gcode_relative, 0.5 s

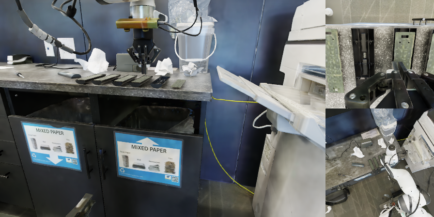R 719 -47 52, 1 0 -100, 2 100 0, 8. Camera 26 -262 149, 92 19 -33, 20 -98 1

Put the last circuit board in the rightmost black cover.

G91 G1 X-5.1 Y-65.5 Z-4.6 A0.1 B0.0 C-0.7 S51.5
